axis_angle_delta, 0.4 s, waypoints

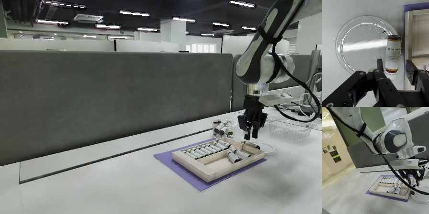R 554 -215 58, -2 2 -100, 16 99 1, 34. Camera 141 505 350, 80 -55 -22, -57 -82 -1

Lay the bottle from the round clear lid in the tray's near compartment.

position: 0.6 0.0 -3.5; rotation: -0.61 -0.58 -0.53 1.7; gripper: 3.4
